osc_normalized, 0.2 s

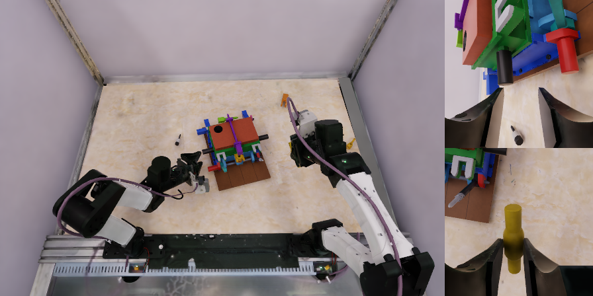R 257 -231 175, 67 30 -68, 41 -91 0, 22. L 291 90 76, 56 -78 -28, -52 -7 -85, 39. Camera -159 -17 945, 49 3 -87, 0 -100 -3

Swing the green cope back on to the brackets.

[-0.001, 0.003, 0.000, 0.000, 0.000, 0.000, 1.00, -0.006, -0.020, -0.004, 0.006, -0.041, -0.002, 0.07]
